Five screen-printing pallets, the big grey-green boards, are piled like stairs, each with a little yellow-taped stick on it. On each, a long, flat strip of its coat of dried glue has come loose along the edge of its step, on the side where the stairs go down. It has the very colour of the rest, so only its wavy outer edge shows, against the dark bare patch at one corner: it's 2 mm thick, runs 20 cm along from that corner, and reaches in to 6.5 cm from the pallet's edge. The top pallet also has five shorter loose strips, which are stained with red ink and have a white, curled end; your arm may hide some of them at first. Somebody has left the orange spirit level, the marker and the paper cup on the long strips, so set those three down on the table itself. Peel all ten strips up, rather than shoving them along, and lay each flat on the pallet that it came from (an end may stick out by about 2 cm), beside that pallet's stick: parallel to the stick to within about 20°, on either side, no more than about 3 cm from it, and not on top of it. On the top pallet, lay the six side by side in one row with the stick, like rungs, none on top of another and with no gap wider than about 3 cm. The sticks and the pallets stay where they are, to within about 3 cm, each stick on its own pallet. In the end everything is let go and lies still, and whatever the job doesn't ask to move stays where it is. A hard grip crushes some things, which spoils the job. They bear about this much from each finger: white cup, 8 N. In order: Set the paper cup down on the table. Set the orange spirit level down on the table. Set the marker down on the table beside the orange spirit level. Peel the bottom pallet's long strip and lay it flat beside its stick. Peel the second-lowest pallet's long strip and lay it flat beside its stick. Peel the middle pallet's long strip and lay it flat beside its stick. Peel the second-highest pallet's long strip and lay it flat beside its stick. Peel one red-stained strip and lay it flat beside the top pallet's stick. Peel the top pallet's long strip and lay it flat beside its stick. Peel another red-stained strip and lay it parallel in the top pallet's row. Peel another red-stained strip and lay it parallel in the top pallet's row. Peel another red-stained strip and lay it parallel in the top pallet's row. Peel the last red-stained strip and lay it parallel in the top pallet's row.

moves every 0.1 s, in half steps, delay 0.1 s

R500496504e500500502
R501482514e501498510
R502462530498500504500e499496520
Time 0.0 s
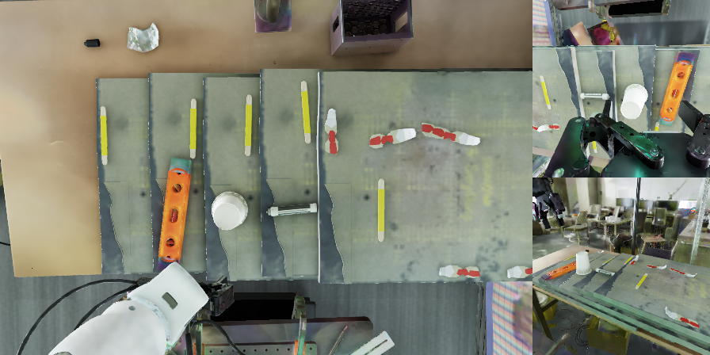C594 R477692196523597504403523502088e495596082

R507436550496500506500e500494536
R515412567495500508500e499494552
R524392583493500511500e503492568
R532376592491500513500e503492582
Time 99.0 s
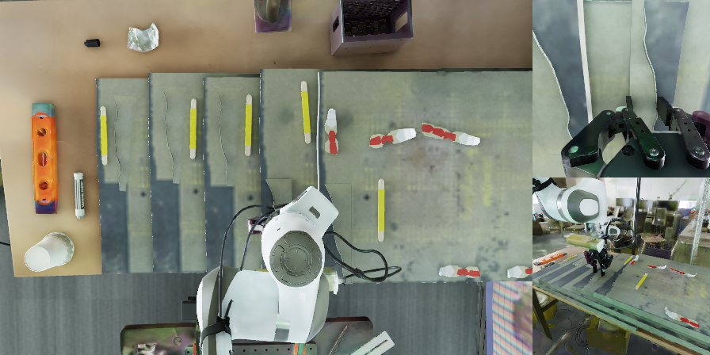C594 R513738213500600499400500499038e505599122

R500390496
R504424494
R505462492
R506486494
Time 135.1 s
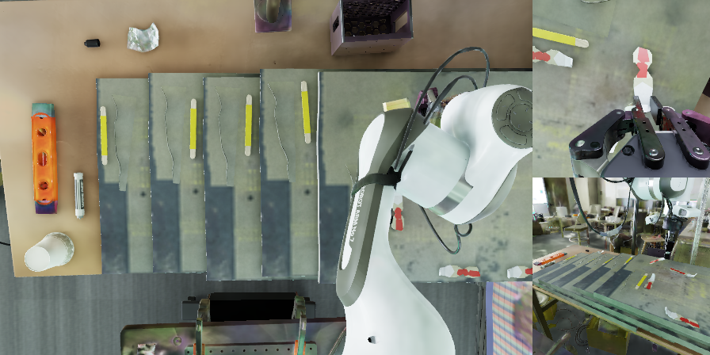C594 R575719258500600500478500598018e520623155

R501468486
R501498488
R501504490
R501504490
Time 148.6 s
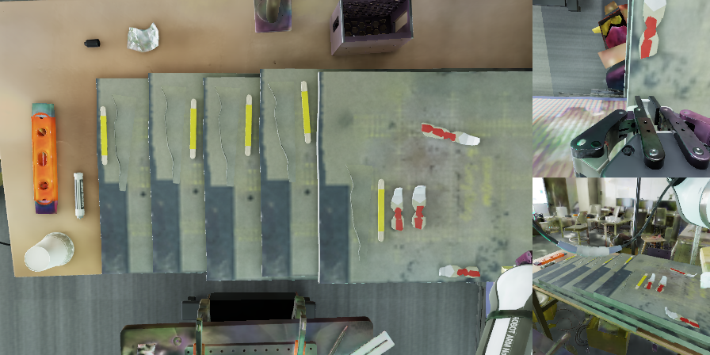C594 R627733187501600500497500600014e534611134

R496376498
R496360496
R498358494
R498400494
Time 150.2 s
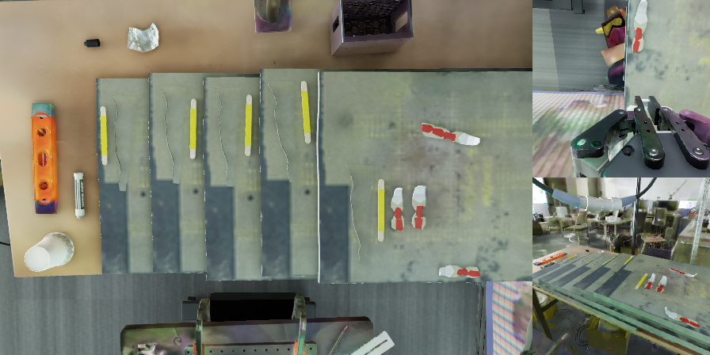C594 R627706187501600499497501600014e529605126

hold
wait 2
R483502511502484502490
R470502524502468502490
R456502537502454502490
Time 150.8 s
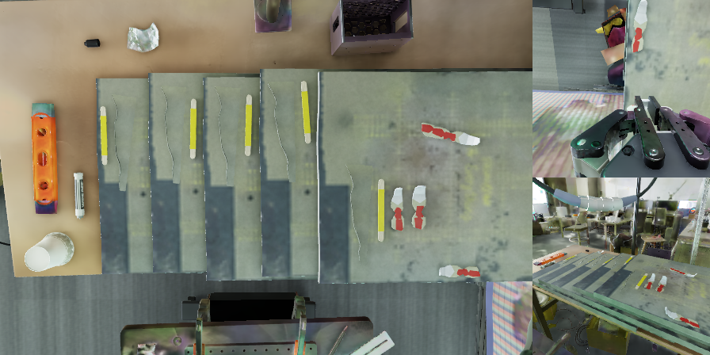C594 R626706188501600499494501600014e529605126

R447504544502446502490
R443502542502442502490
R442502538502442500490
R442502534502440500490
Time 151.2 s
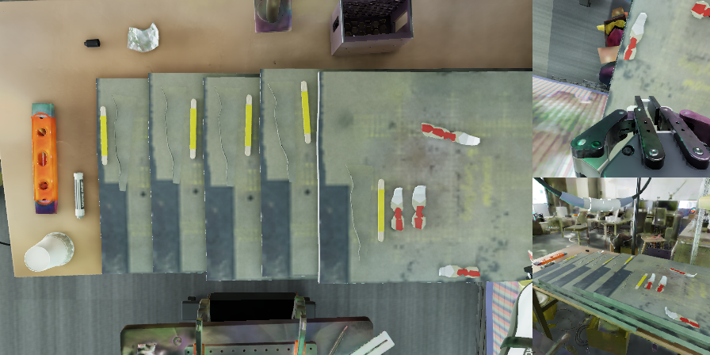C594 R620707195500600499470501596014e527605127

R442500532502440500490
R442498532502440500490
R442498532504440500490
R442498532504440500490
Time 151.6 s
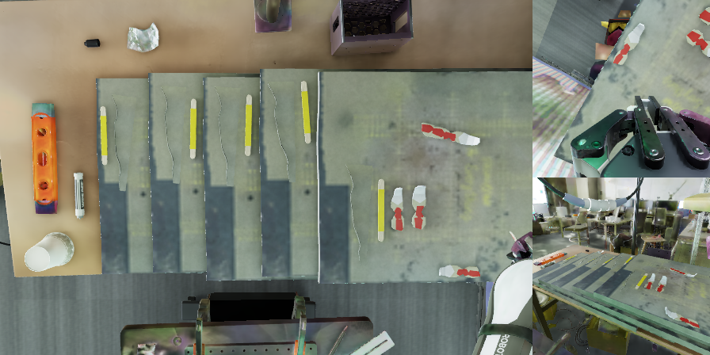C594 R613708201500600499445501584014e526605128

R442498532504440500490
R444498532504440500490
R444498534504440500490
R444498534504440498490
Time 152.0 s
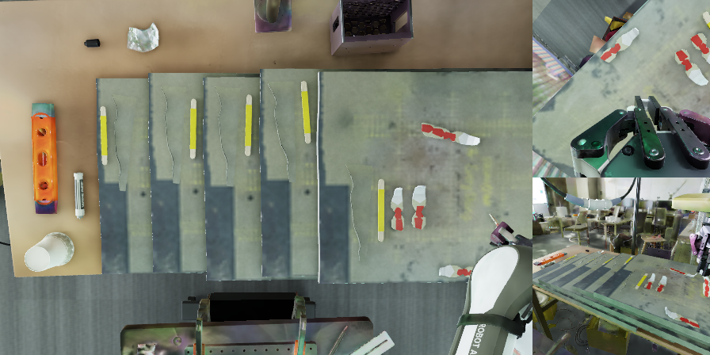C594 R606708207499600499424500565014e524605128

R444498534504440498490
R444500534504440498490
R446502534504440500490
R448512526504440500490
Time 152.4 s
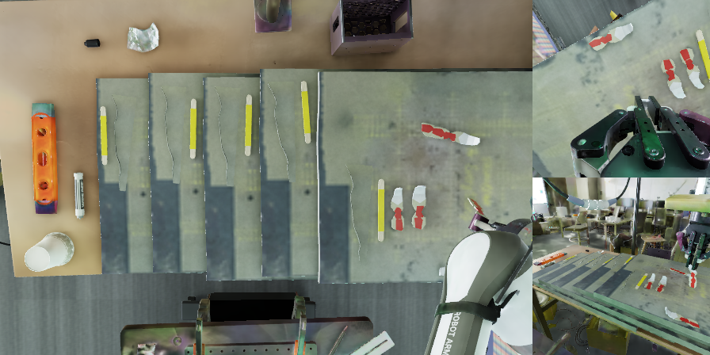C594 R598708214499600499409500541014e523605129

R451522519504440498490
R462538505504440498490
R474550494506440498490
R486566477506456498490
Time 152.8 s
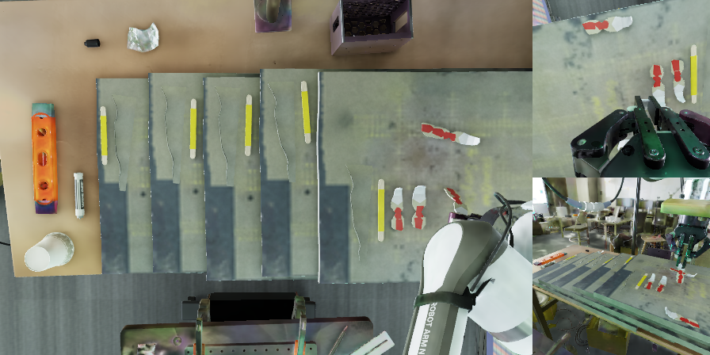C594 R592712217498600498401499514014e522605130

R496576468506472498490
R500578464506486498490
R500566470506490498490
R500556476508494497490
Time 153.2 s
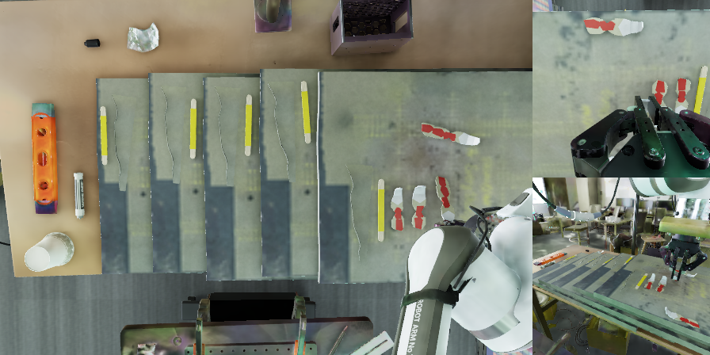C594 R591722212498600497400498501014e523605130

R499544482508494497490
R499536486508496497490
R499530490508496497490
R499526492508496497490
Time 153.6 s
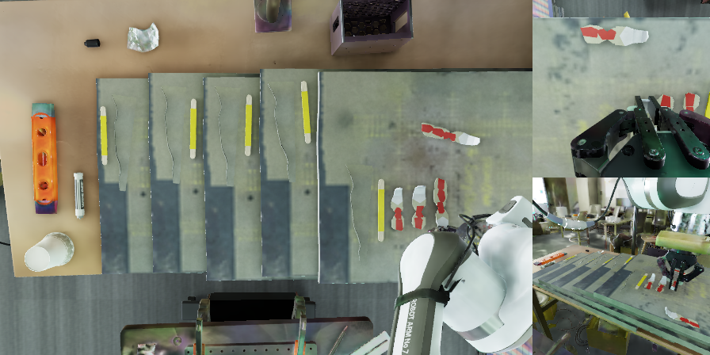C594 R591728209499600497400499501014e523606131

R500524494508496499490
R500522494508496499490
R500522496508496499490
R500522496508498499490
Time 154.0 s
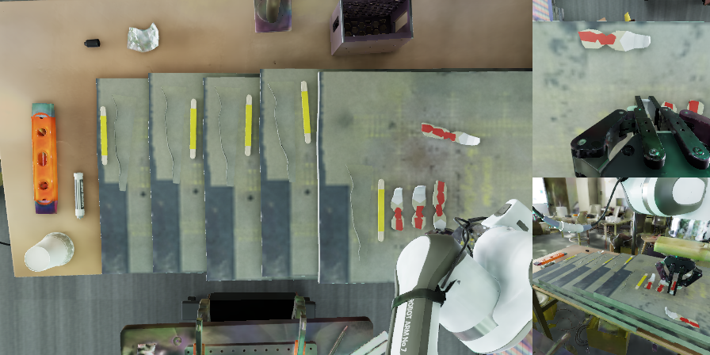C594 R591731207499600496400499500014e524606131

R498518500510498499490
R498512502510498499490
R498508504510496499490
R498504504508496499490
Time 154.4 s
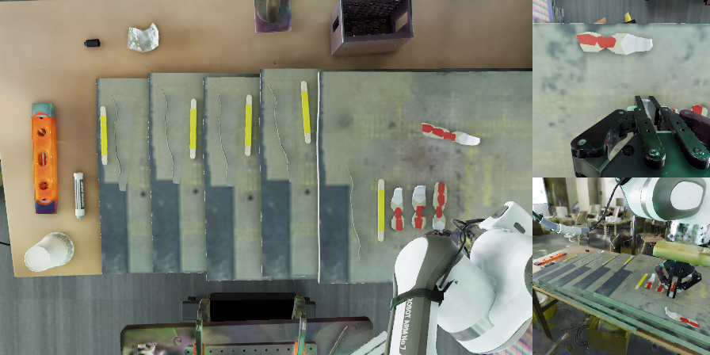C594 R591733206499600497400499500014e524606131

R498504504508498499490
R498504504508498499490
R498504502508498499490
R496504500
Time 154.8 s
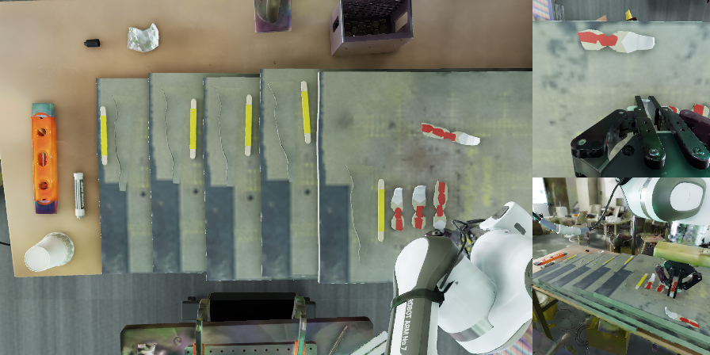C594 R591733207500600499400500499014e524606131

R494504498
R494504498
R494500498500500500514
R494496498498500502512
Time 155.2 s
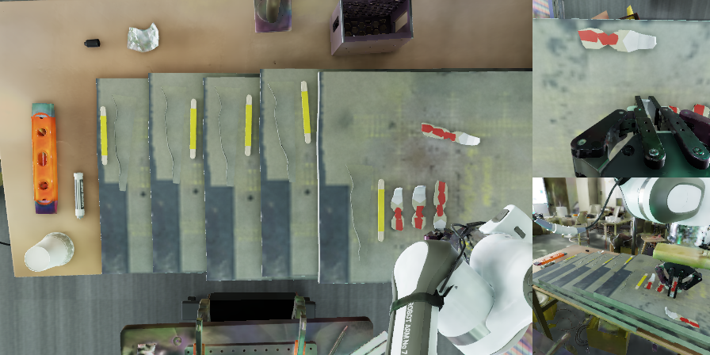C594 R591733207500600501400500499014e524605130

R496470496498496502512
R496444494498492502511
R497438490498476502500
R497438484498462502500
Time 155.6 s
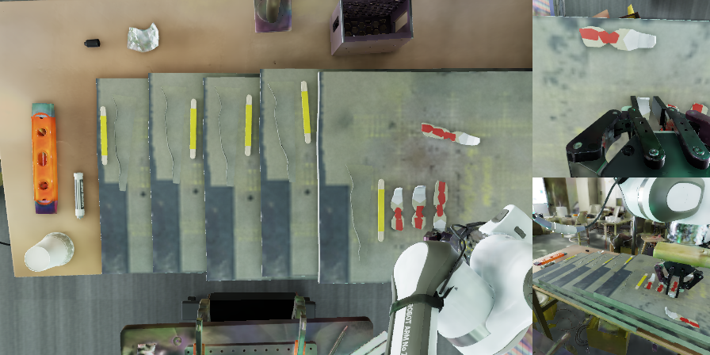C594 R591732207500600502400500496026e524605129

R498446476496452500500
R500458470494448500500
R498468464494444500520
R497474462494444500520
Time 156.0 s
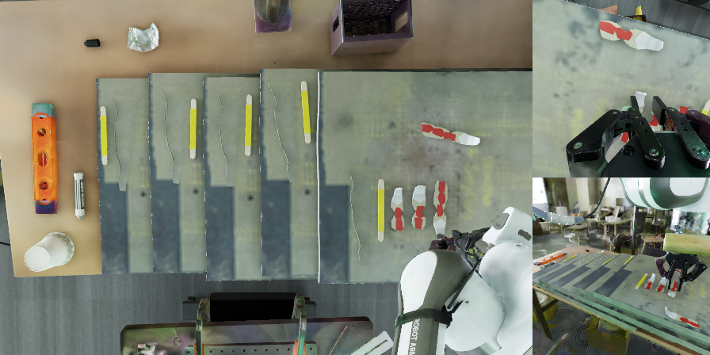C594 R591726206500600503403501474027e522603126

R497476460494442500517
R499478458494442498507
R497478458494442498500
R497480458494444498500
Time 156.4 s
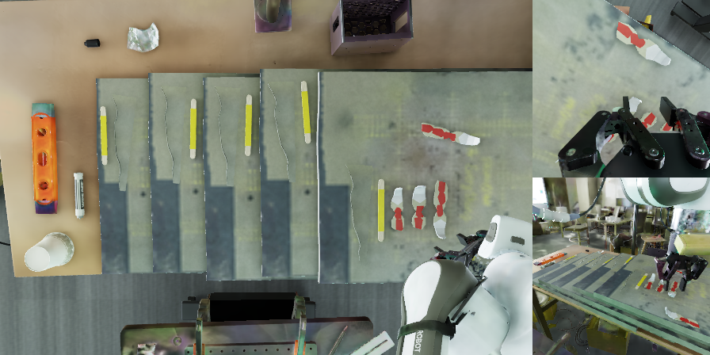C594 R592725202500600503415501447046e522602123

R497482458494444498500
R499482460494442498500
R499484460494442500500
R501484460496442500500
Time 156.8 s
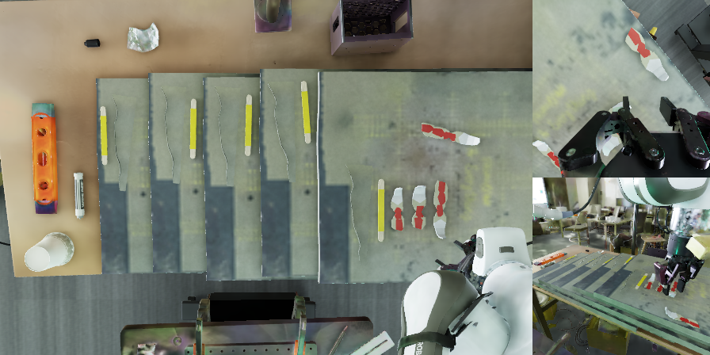C594 R592725198499600502433501425046e521601120

R501488460496444498500
R499490460496444498500
R500492464496444498500
R502496468496442498500
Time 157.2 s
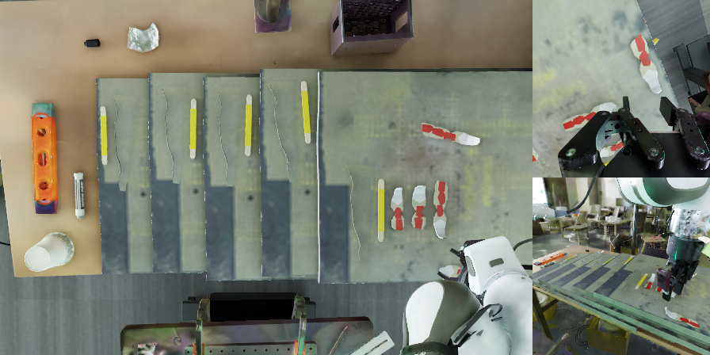C594 R592725193499600502457501410046e521600118

R504500472498442496500
R504504474498442496500
R505512480498458496500
R503516484498474496500
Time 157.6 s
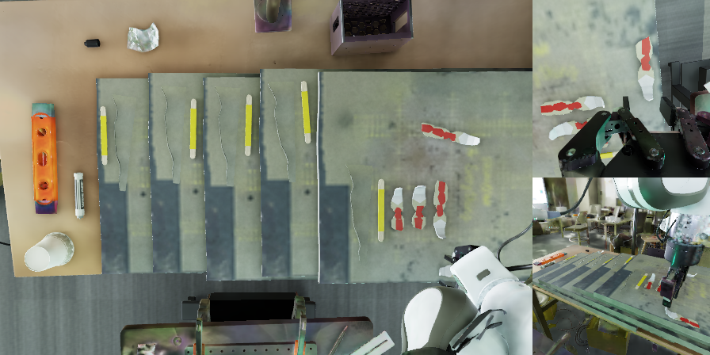C594 R592727190498600501484501401046e521600118

R505518490498488496500
R508518493498494498500
R510516495
R510516497
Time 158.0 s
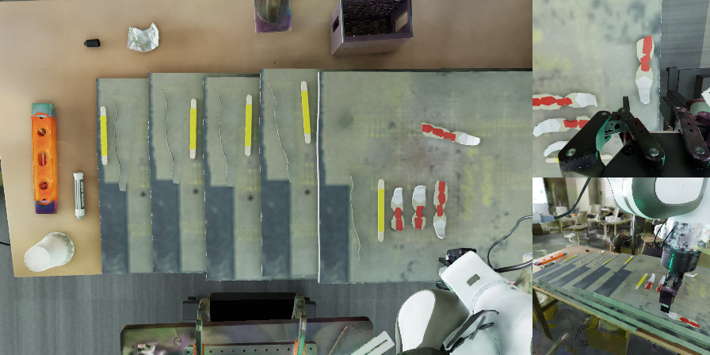C594 R591730188499600501492501400046e521600118

R510516499498498498500
R510518499
R508514499
R508508501
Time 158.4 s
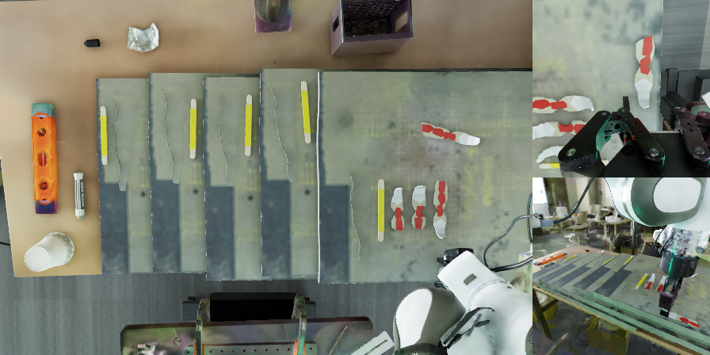C594 R591733188499600501493501400046e522600119

R508502501
R508496503
R510496503
R510496503
R508496503
R508496503
R508496503
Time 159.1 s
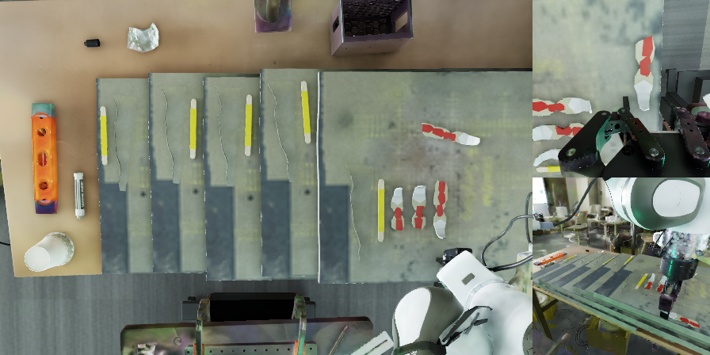C594 R591734187499600501493501400046e522601119

R506498502
hold
hold
R500502496
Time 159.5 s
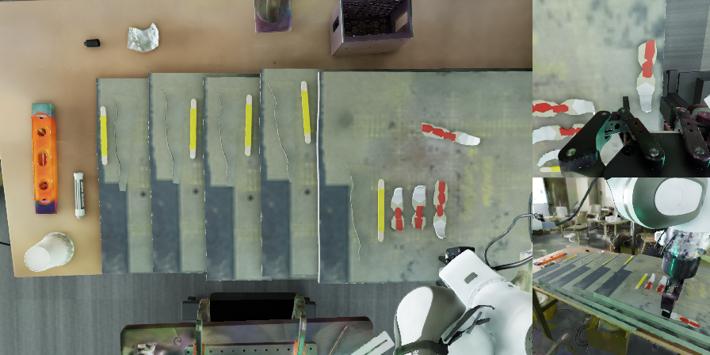C594 R592734188500600501493501400046e523601120

R500500496
R498498496
R498498496
R498498498
